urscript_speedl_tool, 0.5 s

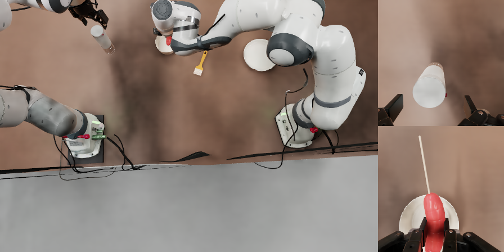R -103 1011 641, -3 95 32, 100 1 8, 25. L -419 906 618, 2 100 -2, 97 -2 -23, 88. Camera 1116, 0 98 17, 100 0 0

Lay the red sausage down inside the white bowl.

speedl(in_tool([-0.005, -0.009, 0.018, -0.01, 0.02, 0.04]), a=5) # right
rq_move(255) # right
speedl(in_tool([-0.002, -0.009, 0.014, 0.01, 0.00, -0.01]), a=5) # left
rq_move(0) # left
